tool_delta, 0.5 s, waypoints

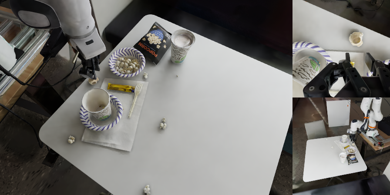R -185 577 398, -2 100 -3, 17 3 98, 37. Camera 653, 1 89 46, 100 -1 0

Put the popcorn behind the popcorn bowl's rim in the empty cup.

R507504509496499500516
